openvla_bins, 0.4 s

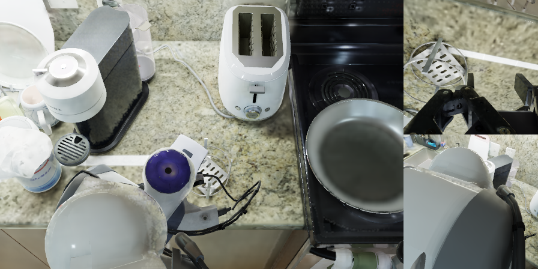R -68 121 998, -5 20 98, -98 19 -9, 54. Camera 1047, 0 -50 -87

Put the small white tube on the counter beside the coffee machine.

92 137 131 125 123 117 159
